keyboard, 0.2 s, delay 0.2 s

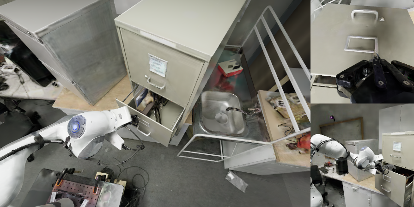R -103 657 311, 39 79 48, -84 10 53, 0. Camera 1042, 0 86 51, 100 0 0

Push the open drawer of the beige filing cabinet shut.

> d14 w22 i1 l1
